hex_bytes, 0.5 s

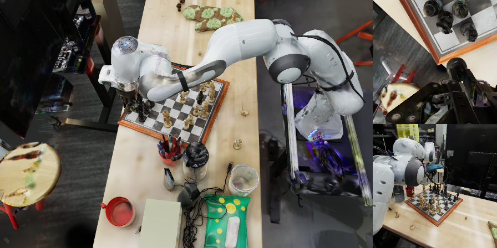R -235 959 568, -17 99 -1, 63 10 -77, 15. Camera 1101, -1 89 46, 100 1 0

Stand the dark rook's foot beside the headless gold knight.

80781C68D800800800FF2
